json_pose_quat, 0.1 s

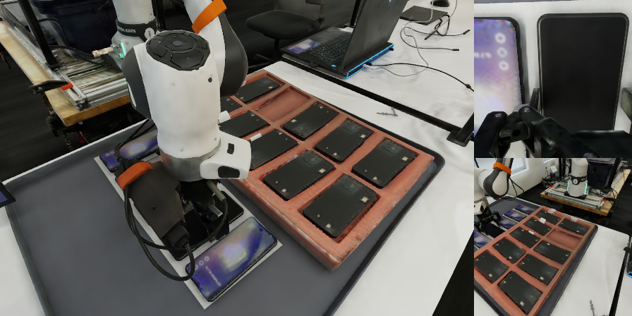R 615 -307 8, 0 -1 -100, -99 12 0, 81. Camera 858 -480 466, -47 54 -69, 74 67 2
{"arm": {"position": [0.615, -0.307, 0.008], "rotation": [0.005, 0.663, -0.748, 0.005], "gripper": 0.081}}

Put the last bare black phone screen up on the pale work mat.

{"arm": {"position": [0.616, -0.303, 0.012], "rotation": [-0.002, 0.665, -0.747, 0.007], "gripper": 0.088}}
